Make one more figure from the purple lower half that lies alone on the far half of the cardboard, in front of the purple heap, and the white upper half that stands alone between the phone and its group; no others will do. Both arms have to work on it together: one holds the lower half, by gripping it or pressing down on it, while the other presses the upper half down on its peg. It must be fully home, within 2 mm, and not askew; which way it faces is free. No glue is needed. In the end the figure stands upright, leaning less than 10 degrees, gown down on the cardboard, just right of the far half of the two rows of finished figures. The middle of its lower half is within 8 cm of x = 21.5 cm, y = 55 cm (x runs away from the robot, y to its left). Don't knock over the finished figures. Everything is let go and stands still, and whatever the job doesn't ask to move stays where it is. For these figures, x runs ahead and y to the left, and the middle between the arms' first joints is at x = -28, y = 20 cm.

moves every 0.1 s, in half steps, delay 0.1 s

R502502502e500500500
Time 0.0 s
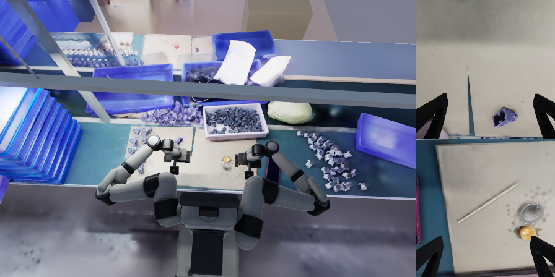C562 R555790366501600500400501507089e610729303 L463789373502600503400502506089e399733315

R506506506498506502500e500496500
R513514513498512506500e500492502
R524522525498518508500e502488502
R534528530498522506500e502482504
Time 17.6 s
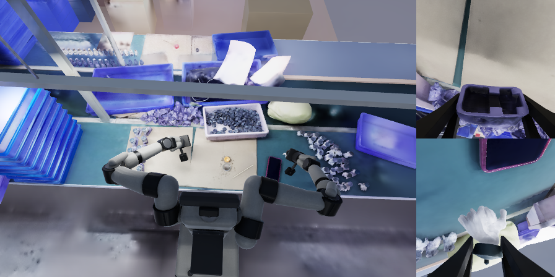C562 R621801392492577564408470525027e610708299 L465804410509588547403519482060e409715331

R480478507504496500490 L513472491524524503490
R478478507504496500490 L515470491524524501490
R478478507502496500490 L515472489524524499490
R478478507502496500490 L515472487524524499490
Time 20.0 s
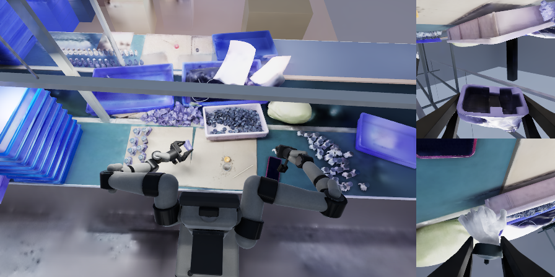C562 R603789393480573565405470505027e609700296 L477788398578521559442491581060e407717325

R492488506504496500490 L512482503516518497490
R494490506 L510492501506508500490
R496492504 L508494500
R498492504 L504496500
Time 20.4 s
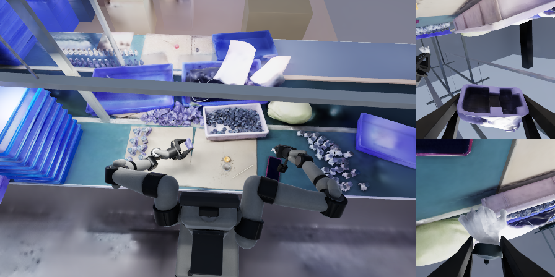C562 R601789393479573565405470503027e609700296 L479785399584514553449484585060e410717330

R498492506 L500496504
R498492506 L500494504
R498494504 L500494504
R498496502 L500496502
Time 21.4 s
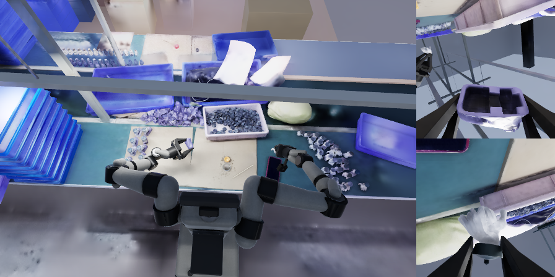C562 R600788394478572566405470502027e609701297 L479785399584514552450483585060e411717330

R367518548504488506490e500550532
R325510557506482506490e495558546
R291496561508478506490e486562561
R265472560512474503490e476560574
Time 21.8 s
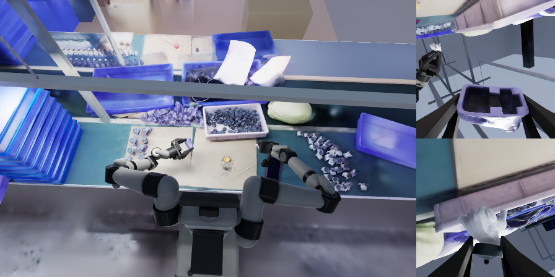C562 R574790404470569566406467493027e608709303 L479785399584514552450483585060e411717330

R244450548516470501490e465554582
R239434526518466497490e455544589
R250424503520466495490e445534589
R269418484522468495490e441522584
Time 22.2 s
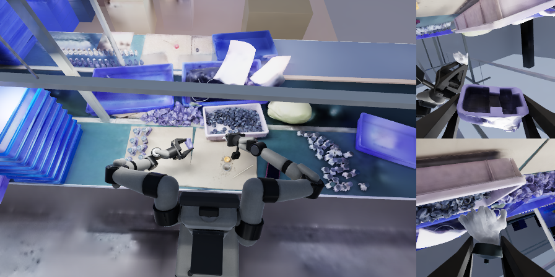C562 R525781411457562566410469471027e602719319 L479785399584514552450483585060e411717330

R298422468522472495490e441512576
R335434460520476493490e444504562
R380448463516482493490e455500547
R430468476510490495490e472500528
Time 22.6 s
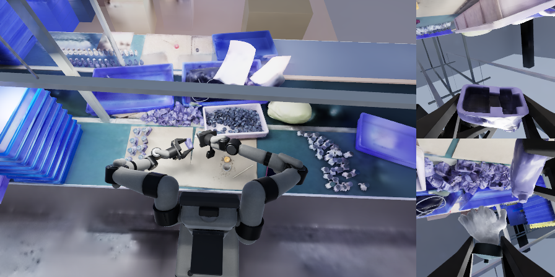C562 R491768406448555565415476452027e592721332 L479785399584514552450483585060e411717330

R473490490504496498490e489500511
R496504498
R502506500
R504506502
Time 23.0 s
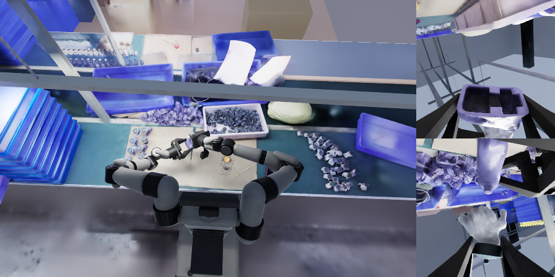C562 R481763402445553564418478447027e588721335 L479785399584514552450483585060e411717330

R504506502
R502506502
R502504502
hold
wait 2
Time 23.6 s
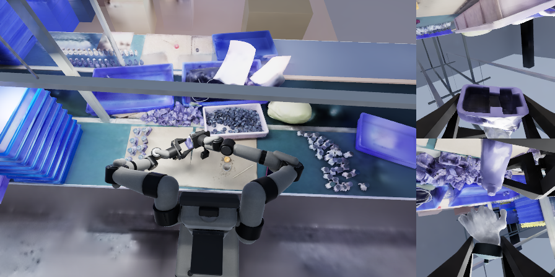C562 R482764403446554564417479448027e588721335 L479785399584514552450483585060e411717330

R500504500
R500508500498500498490
R500510502
R498510502496498500490
R498510500
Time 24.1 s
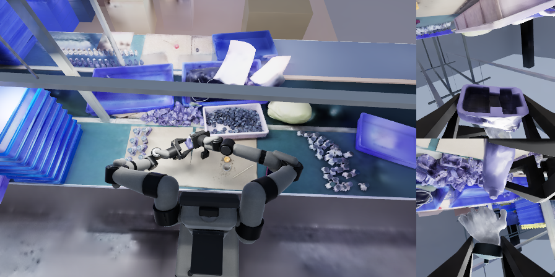C562 R482765403446555564417480448027e588721335 L479785399584514552450483585060e411717330

R498510498496498500490
R496504496
R494506496
R492508496
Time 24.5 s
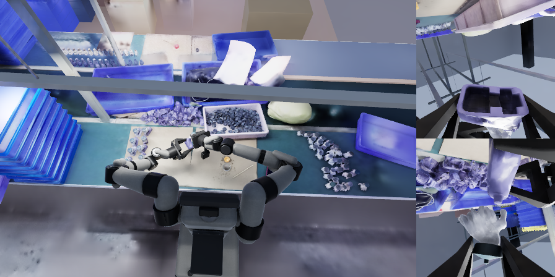C562 R482767404447556564417481448027e587722336 L479785399584514552450483585060e411717330

R492510496
R494508496
R496504496
R496502496
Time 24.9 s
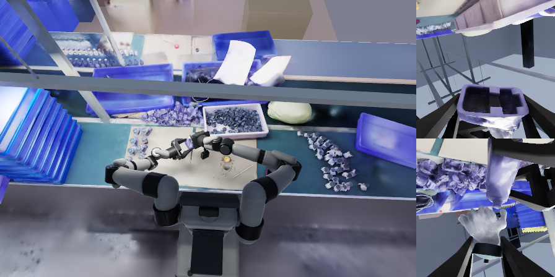C562 R482768404447556563417481448027e587722336 L479785399584514552450483585060e411717330

R496500496
R496500496
R496500496
R496502496
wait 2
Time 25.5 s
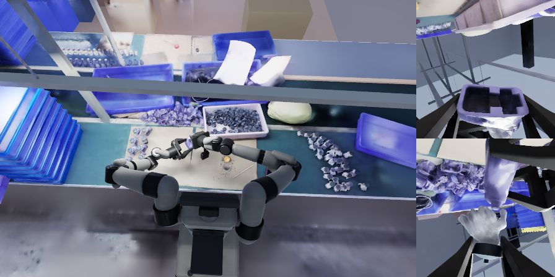C562 R481768403446556563417480447027e587723336 L479785399584514552450483585060e411717330

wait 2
R498502500
R494504500502500498490
R494508500
R496506500
R500506502
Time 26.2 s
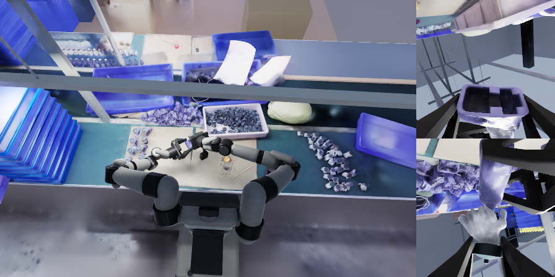C562 R480769403446556562418480446027e586723337 L479785399584514552450483585060e411717330

R500508502
R500510502
R500510504
R500510504
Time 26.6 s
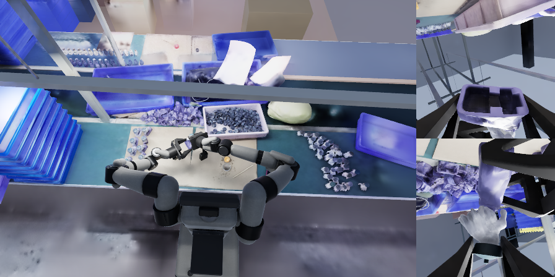C562 R479770403446556563418480446027e586724337 L479785399584514552450483585060e411717330

R500510502
R498510500
R498510502
R498512500
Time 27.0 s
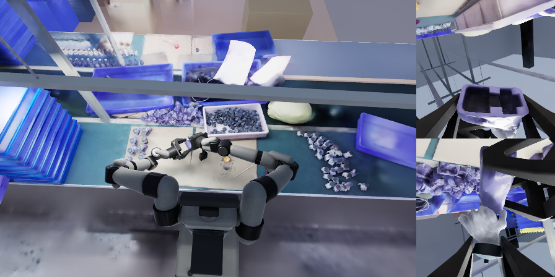C562 R479771403446556563418480447027e585725337 L479785399584514553450483585060e411717330

R498506500
hold
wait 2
R498506500
R496508500
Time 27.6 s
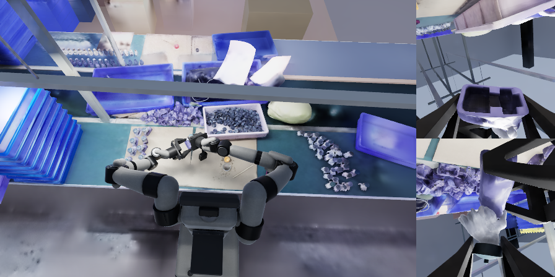C562 R479772403446556563418481447027e585726337 L479785399584514553450483585060e410717330

R496510500
R496510500
R496514500 L504498500
R498516498 L506496498
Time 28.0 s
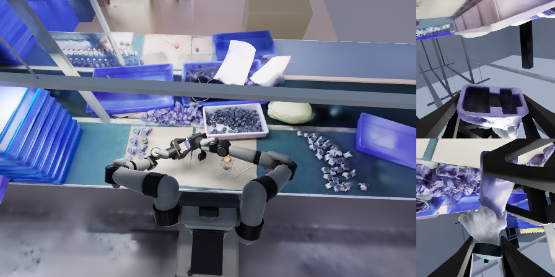C562 R478773404446556563418481447027e584726338 L478786400583515553449483584060e410717330

R498514496 L506496498
R500512498 L508496498
R500510498 L508496498
R500510500 L506498498
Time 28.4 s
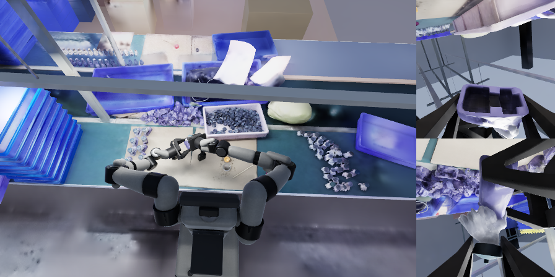C562 R477774404446556563418481447027e583727338 L478786400583515553449483584060e410717330

R500510498 L506498498
R504502498 L506496498
R506494498 L506496498
R510490497 L506496498
R510486497 L506498498
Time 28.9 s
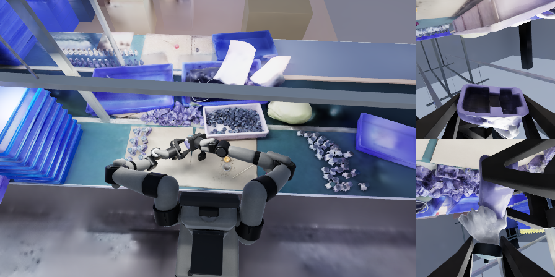C562 R477774404446556563418481447027e583727338 L478786400583515553449483584060e410717330

R508490500
R504492500
R502494502 L494502502
R502494502 L494502502
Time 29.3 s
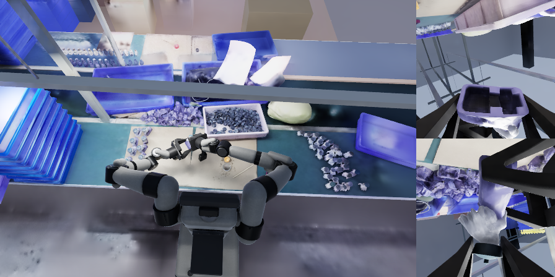C562 R478773403446556563417481447027e584726337 L479785399584514552450483585060e411717330

R502494502 L494502502
R502494502 L496502502
R500494500 L496502502
R500494500 L496504500
R500496500 L496504500
L496504500
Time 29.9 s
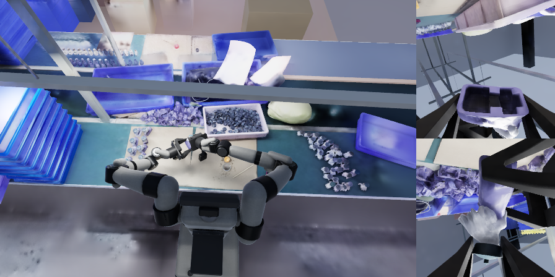C562 R479773403447556563417481447027e584726337 L479785399584514552450483585060e411717330

L496502500
L496502500
L496502500
L498502500498498500527
L498502500498498500527
L500500502500500500522
R502504502 L500500502500500500505
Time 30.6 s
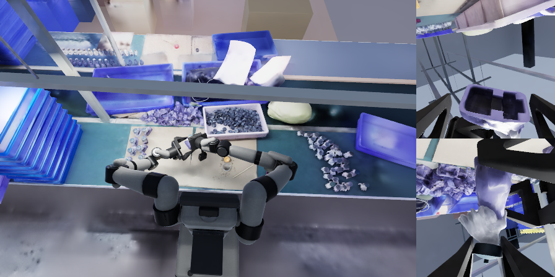C562 R478772403446556563418481447027e584726337 L480785399584514552450483585083e411717330

R502504502
R502504500
hold
L490498495
L479496487
L473496484
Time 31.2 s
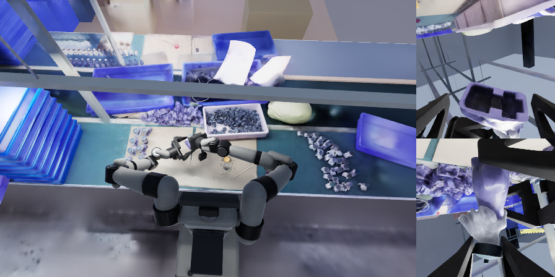C562 R478772403446556563418481447027e584726337 L479785399584514552450483585085e411717330

L475496480e504478502
L477494481e508476506
L473492492
R490506503 L480482497504496498500
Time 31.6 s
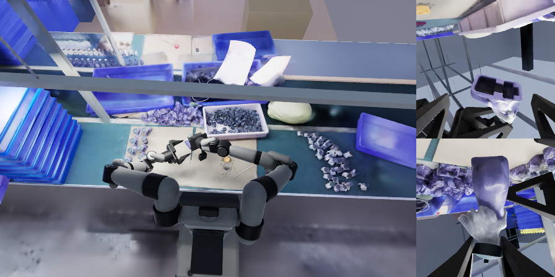C562 R478772403446556563418481447027e584726338 L473785395584515553450484585085e410713329

R480512505 L477492485498494498500
R472512506 L471498482496492500500e504476498
R470514504 L473496486498490500500e508474502
R472514506 L474488496500492500500
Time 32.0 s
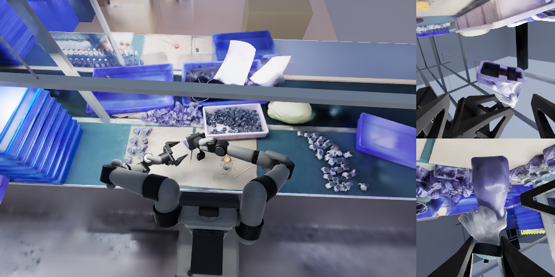C562 R476774404446556563417480447027e582727339 L469784392582515555446486583085e410710327

R472516504 L482482499502492498500
R472514504 L479490487498492498500
R472514506 L473496482496492498500e502482494
R474514506 L473494484498492498500e502482494
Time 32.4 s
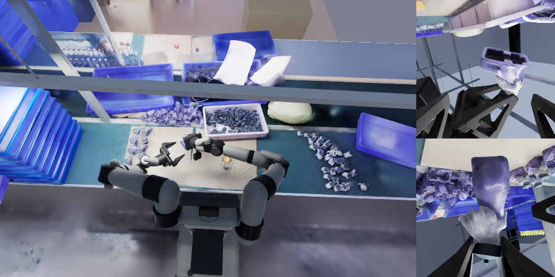C562 R470777406446556563417480447027e577731341 L464783389578516560441488580085e409707326

R472514506 L474490494500492500500
R472514504 L478488495500492500500
R472514506500502494490 L473490488498490500500
R472514504500502492490 L471494484496490498500
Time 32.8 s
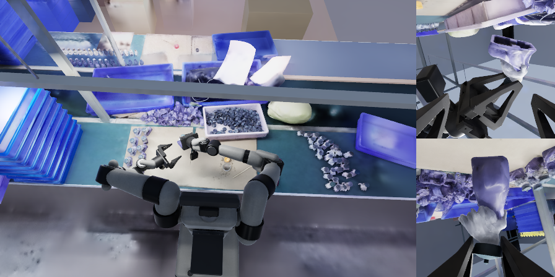C562 R466780408447557563417481448027e573733343 L459782387575517564437489577085e409704324

R470512504500502492490 L473492486498490498500
R472512502500502492490 L475490485498492498500
R472514502498502492490 L477492483498492498500
R470514502498502494490 L473490486498490500500
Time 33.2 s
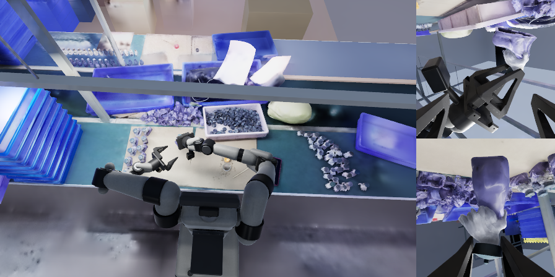C562 R461783409452560564415485450027e566735346 L454781384571518568432491573085e407702320

R470512504498502494490 L475490483496492500500
R472514502498502492490 L473488488496490498500
R472514502498502492490 L475488487498492498500
R470512504498502494490 L477492483496492498500
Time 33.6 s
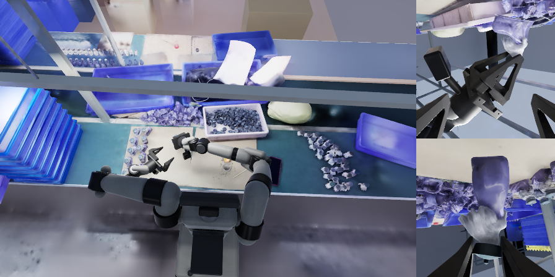C562 R457786411456563564413489451027e560736348 L448779382567518572427493568085e406699316

R470512504498504494490 L475490483496492500500
R472512502498504492490 L477488483498492500500
R470510502498502492490 L477488485498494498500e490490465
R470510504500502494490 L477490485496492498500e490490463
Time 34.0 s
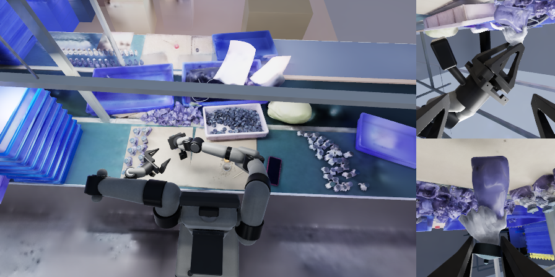C562 R452789412461567563412493454027e553737350 L444777380562519576423495564085e405697311

R472510506500502494490 L473492482496492500500
R472512504500502494490 L477494479494492500500
R472510506500504492490 L481492485496494498500
R470510506500504492490 L487490491498494498500
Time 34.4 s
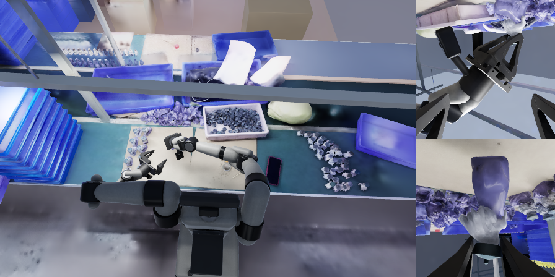C562 R447792413465570563410496456027e545737350 L439775377558521579420497560085e404694305

R470508506500502494490 L490494493496492498500
R470508506500502494490 L492496493496492498500
R472508508500502492490 L492494494498492500500
R470508506500502492490 L492496494498492500500
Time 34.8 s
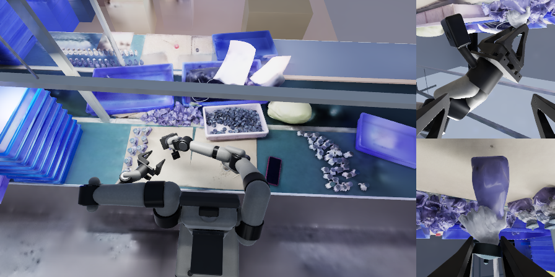C562 R443795414471572562409500458027e537737351 L437774376554522581417499556085e404693303

R468506506500502494490 L492496494498494500500
R470508506500504494490 L490496495498494500500
R470506506500502494490 L490496495498494498500
R472508502500502492490 L492496494
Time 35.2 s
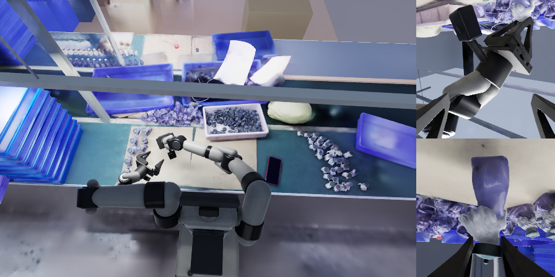C562 R438798416476575562408504460027e528736350 L435773375551523583415500552085e404691300

R474506502500502494490 L494496494e495498484
R476506499500500496490 L496496492e495498484
R478506501500500496490 L493502488
R480508499 L495508484
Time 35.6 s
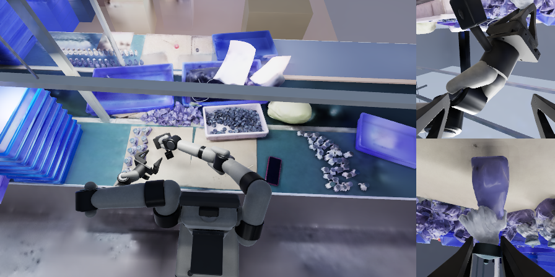C562 R435801417481576562408508462027e519734349 L433771376549522584414500550085e403691298

R482500497500498500490 L500502494
R486502497500500498490 L498500494
R490506501 L498500494
R488508497 L498500494
